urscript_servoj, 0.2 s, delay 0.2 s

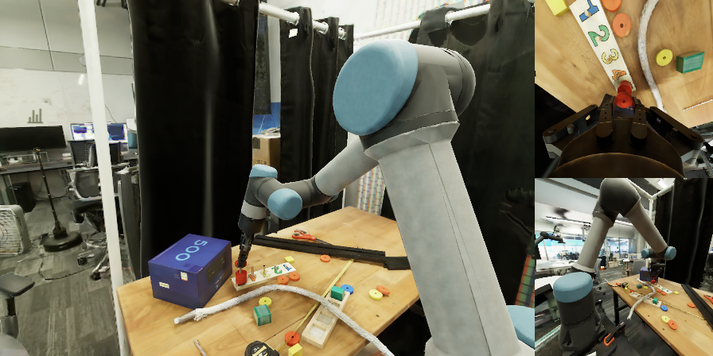R joints -194 -65 104 -137 -77 120, 644 36 94, 18 19 -96, -73 69 0, 33. Camera 54 478 541, 70 -67 -25, -69 -72 -2
servoj([-3.3841, -1.1264, 1.8176, -2.3981, -1.3418, 2.0991])
rq_move(156)

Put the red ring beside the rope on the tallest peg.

servoj([-3.3820, -1.1068, 1.8273, -2.4257, -1.3422, 2.1010])
rq_move(186)
